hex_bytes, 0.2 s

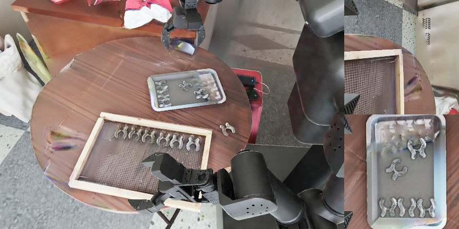R 42 692 858, 0 100 0, -99 0 -17, 108. L -107 713 308, -78 59 21, 25 -2 97, 108. Camera 846, 0 79 61, 100 0 0

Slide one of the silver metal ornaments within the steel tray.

8D478B8F17FD8027C45F7800800800800800800000
